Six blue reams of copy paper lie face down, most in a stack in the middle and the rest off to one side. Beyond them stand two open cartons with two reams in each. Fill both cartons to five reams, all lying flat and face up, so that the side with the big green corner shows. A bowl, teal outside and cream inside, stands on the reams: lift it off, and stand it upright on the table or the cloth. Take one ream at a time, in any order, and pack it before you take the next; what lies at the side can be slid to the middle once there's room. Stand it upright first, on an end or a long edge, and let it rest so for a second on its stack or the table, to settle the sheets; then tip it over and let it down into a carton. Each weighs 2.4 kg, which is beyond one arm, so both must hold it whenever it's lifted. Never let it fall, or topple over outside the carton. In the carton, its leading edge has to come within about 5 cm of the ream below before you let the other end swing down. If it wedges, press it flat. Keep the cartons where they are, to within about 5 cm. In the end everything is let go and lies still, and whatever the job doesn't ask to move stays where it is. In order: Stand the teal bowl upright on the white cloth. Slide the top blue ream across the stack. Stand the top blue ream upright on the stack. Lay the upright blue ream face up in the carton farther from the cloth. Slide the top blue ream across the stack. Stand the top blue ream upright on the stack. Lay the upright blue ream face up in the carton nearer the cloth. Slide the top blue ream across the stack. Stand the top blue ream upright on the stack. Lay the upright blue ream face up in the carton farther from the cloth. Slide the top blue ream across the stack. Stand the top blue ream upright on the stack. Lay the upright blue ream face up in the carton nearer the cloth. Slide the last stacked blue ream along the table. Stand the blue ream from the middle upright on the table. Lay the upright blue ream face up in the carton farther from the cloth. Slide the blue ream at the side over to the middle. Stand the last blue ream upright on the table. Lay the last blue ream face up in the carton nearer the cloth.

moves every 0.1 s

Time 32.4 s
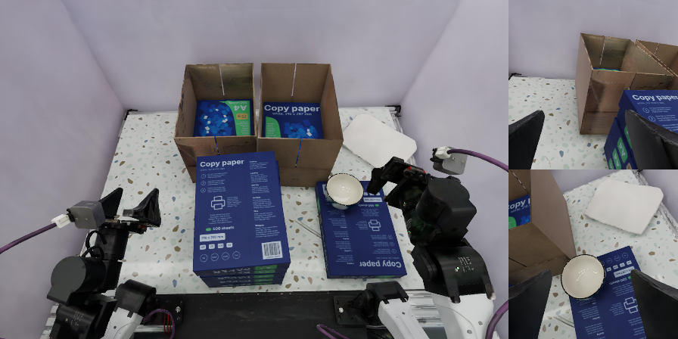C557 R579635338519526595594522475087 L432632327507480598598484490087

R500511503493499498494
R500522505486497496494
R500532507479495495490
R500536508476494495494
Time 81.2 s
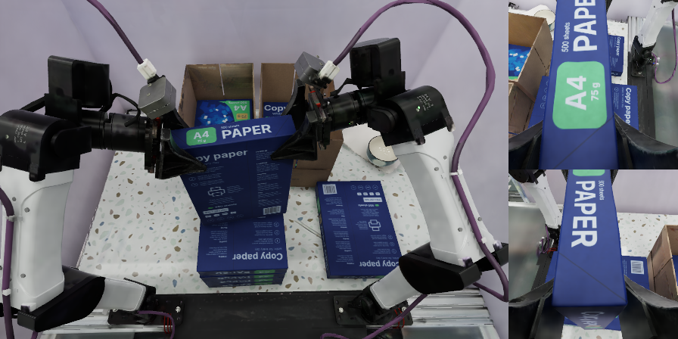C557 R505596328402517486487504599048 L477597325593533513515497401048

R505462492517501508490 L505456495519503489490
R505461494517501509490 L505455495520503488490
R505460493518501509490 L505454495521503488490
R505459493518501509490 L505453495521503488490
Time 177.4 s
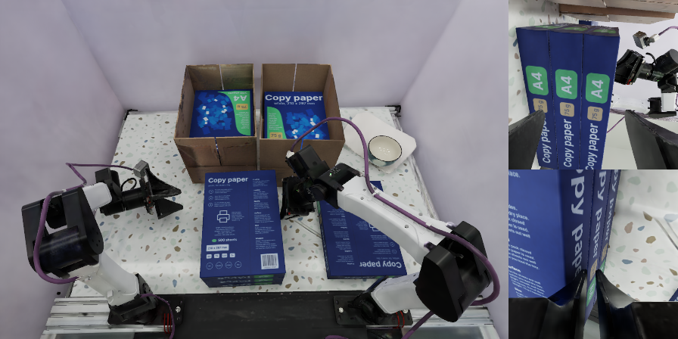C557 R516681331460589523591538513012 L443680345590519538517402507086

R474479513505499512500
R468477514506499514500
R463477515507498514500
R459477516507498515500
R452477517508498517500
R448476518508498518500
R445474519509497520500
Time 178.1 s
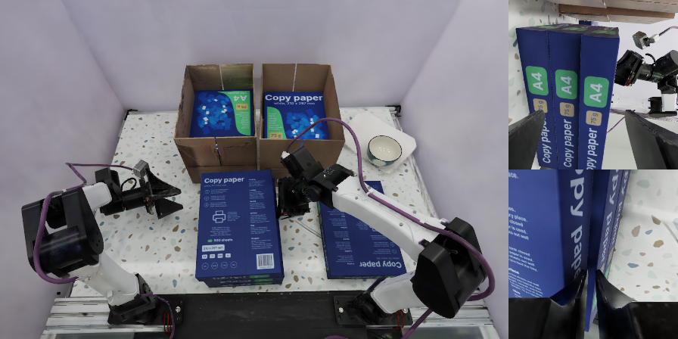C557 R513682331459588523591539514011 L443680345590519538518402507086

R442473519509497521500
R441471520509497521500
R441470520508498520500
R448470519507498519500
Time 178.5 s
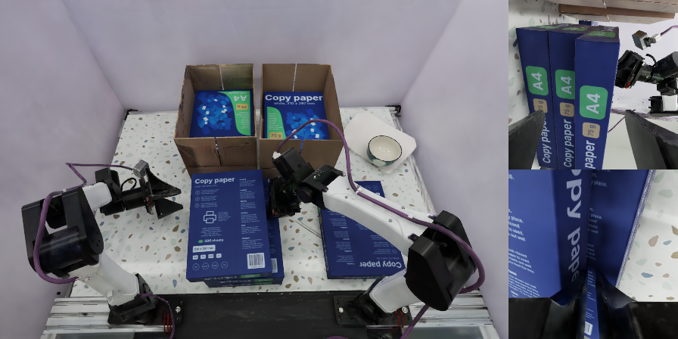C557 R506682332456587523590541515011 L443680345590519538518402507086

R455471517507499518500
R472475513506500514500
R483478510506500511500
R487480509505500510500
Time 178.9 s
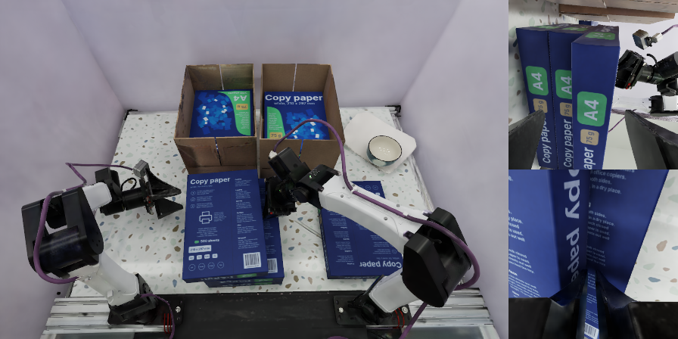C557 R504682332455586523589542515011 L443680345590519538518402507086

R492482508504501508500
R496484507504501507500
R500485506503501506500
R502486505503502505500
R504487503502501504500
R506490503502501503500
R509493502501502501500
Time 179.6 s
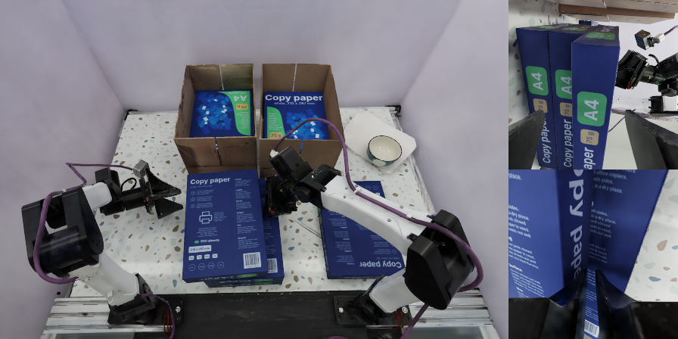C557 R504681332454585524589543516012 L443680345590519538518402507086

R511495501
R511496500
R510496500
R508497500
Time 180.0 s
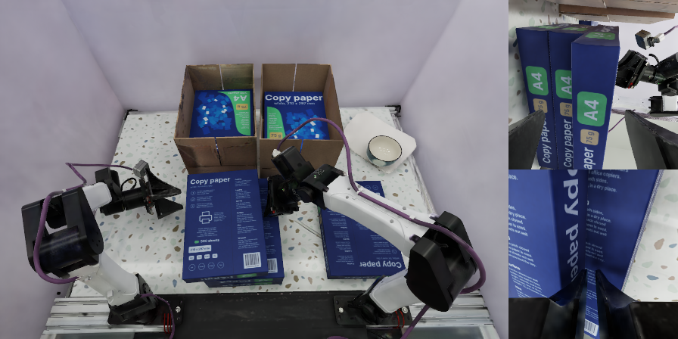C557 R505680332454585525589544515012 L443680345590519538518402507086

R507497500
R507497500
R506497501
R505496501
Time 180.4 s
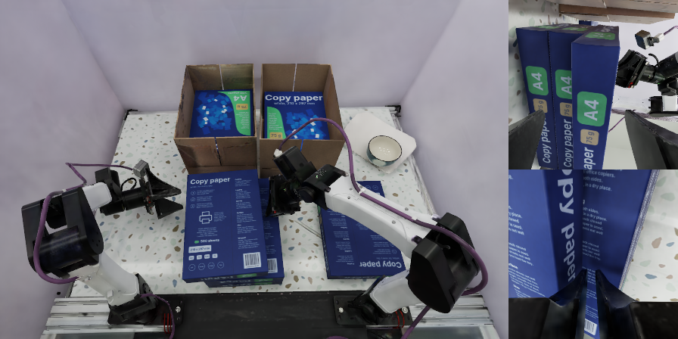C557 R506680333454585526589544514012 L443680345590519538518402507086

R503497500
hold
hold
hold
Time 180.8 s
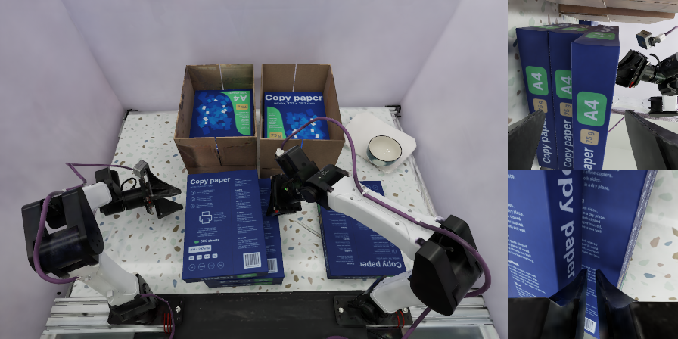C557 R507679333454585526589544514012 L443680345590519538518402507086

hold
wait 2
R502491498500502506500 L506500501501500501500
R504482495501503513500 L513500503502500502500
R506472493503504520511 L519500504503500502500
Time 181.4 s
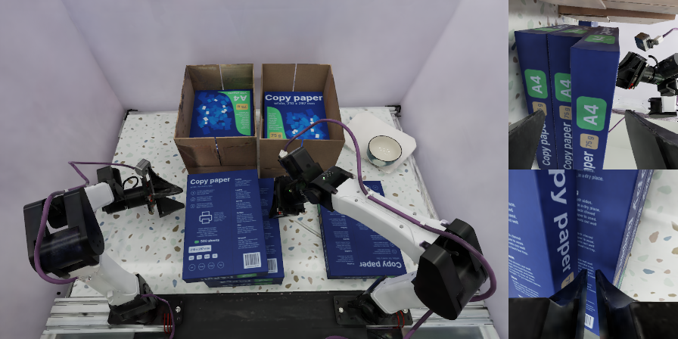C557 R510679331451584525587547513013 L445680346591519537518402507086

R502463495506505525511 L521500503504499503500
R497459498508504527515 L519498506505497502500
R495460499508503528507 L517498508505496501500
R495461499508502528512 L517498509504495499500
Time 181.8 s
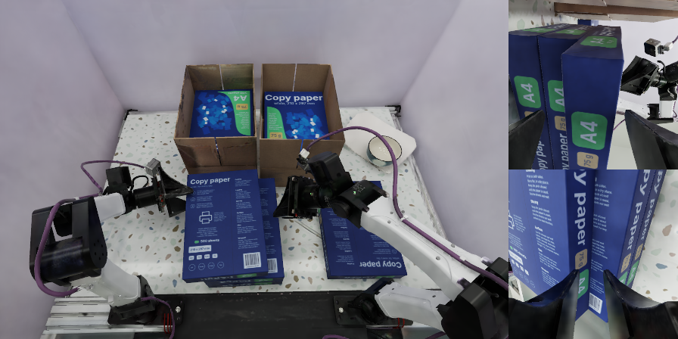C557 R513669328435569532575565512030 L452680346591519537518402506086

R495461499508501528507 L516497510503495498500
R495458501510500528513 L516495510502495496500
R495455504512499528508 L516495510501495495500
R495455509514498528514 L510498508501495496474
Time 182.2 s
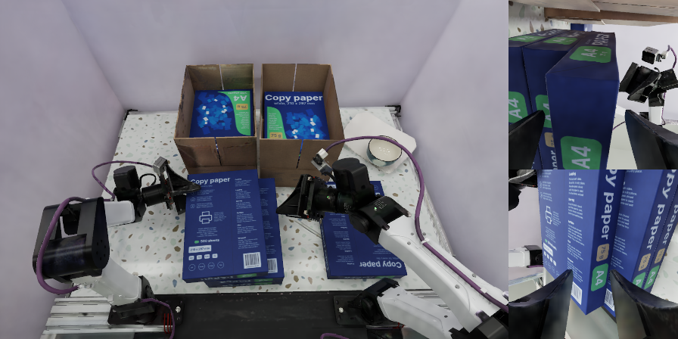C557 R515661327422550538558580516044 L458679348591515538514401506083

R496455513515496527509 L505501505500495498474
R495457519516495525513 L500500504502496500460
R495458524517494523507 L499501502502496501460
R494461526518492520512 L499503499501497501460
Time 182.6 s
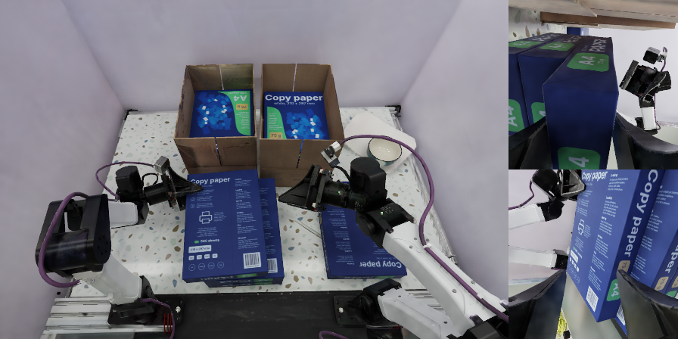C557 R515652332413527541540588526058 L458679350591513540512401506054

R494464528518491518508 L499503499501497501460
R491468527519488517514 L499503499501497501460
R489469525520485516509 L499503499500498501460
R481477518518481514514 L499495501503499501490
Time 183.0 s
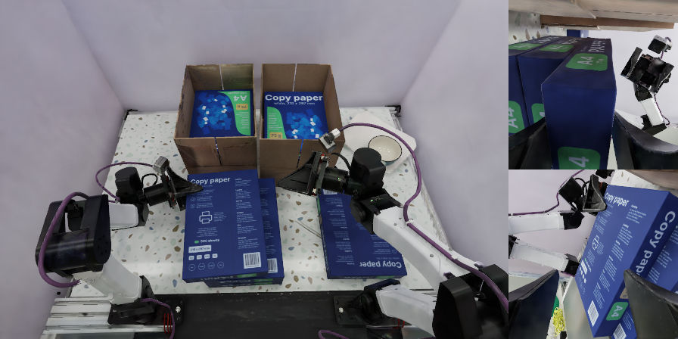C557 R514648340407511535525589538074 L458679350590513541512401505053

R475481511517478512508 L498487502505499502490
R471482504516477510512 L498479503508499502490
R470481501516477510507 L497471505511499503490
R476480497514482508505 L497464506514500502490
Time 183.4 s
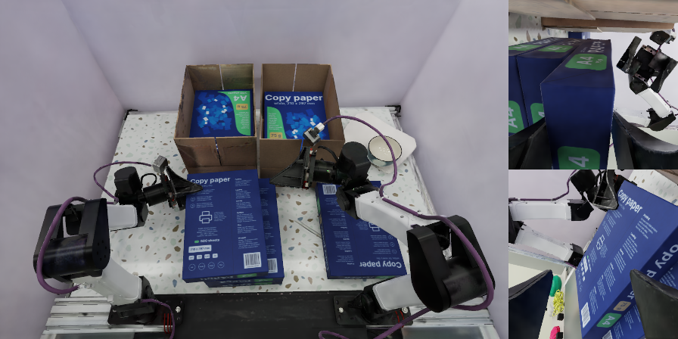C557 R507650343402501518510587548086 L458678350589515543514401503053

R484481497511488506500 L496458508517501502490
R491481498509494504500 L497452509519502502490
R493482500507496503500 L497446510521503501490
R493484501505498503500 L496439510524503501490
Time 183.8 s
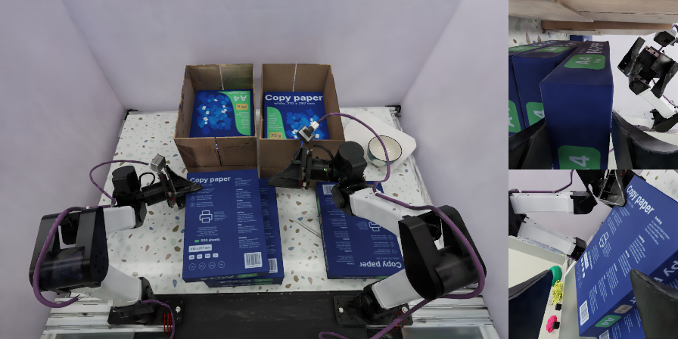C557 R506649342401498511504585552086 L458676350588516545517402503052

R493485502504498503500 L496434509527504501490
R494488502504499502500 L497429506530505500490
R496494502 L497425503534505500490
R498500502 L497424498537506500460
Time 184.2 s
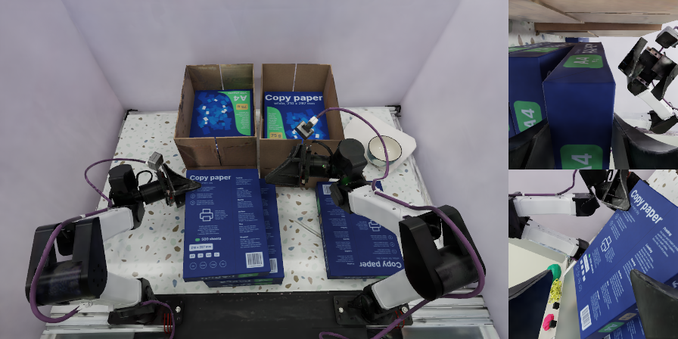C557 R505644341401495509501582557086 L458671349587516547517402500049

R500503502 L497423494539507499460
R500503502 L497428494537507499460
R500502501 L497429490537507499490
L497430486537507499490
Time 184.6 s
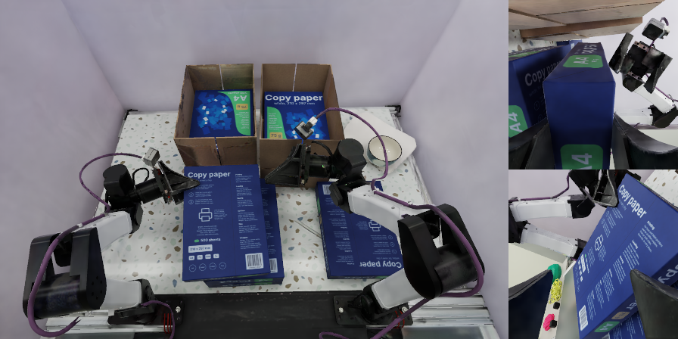C557 R505645342401495509501583556086 L458665348587510549517402490049

L497428482538507500490
L498426479540507500490
L499432482536508501490
L500435481535508501490
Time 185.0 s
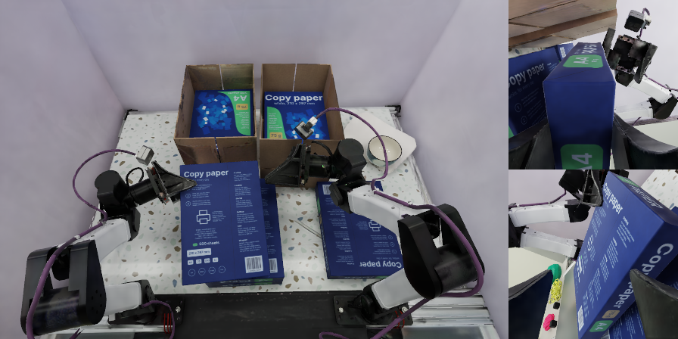C557 R505645342401495509501583556086 L458658345587501549515404476049

L500440482532507502490
L499443481531506502490
L499447484529505503490
L499450485527505503490
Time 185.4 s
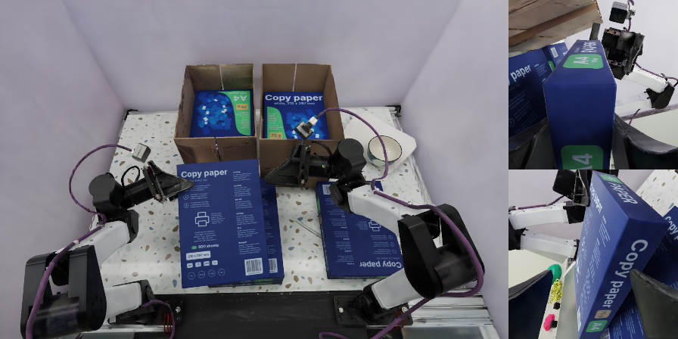C557 R505645342401495509501583556086 L458653342589496546514407466049

L499454486526504503490
L499455487526503503490
L500455486526502503490
L500455486526502503490
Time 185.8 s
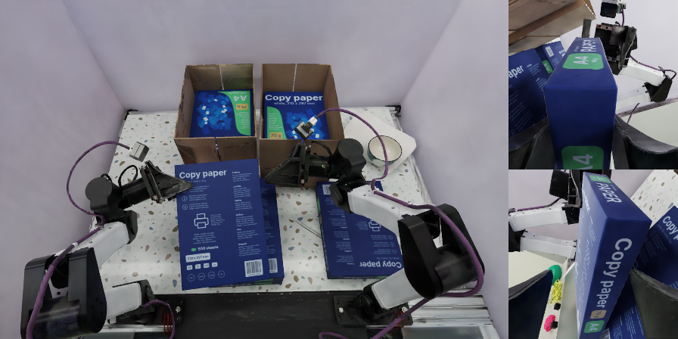C557 R505645342401495510502583555086 L458650340590494543513409461049

L500458487525501503490
L500461490523501503490
L500465492521500502490
L499467494520500502490
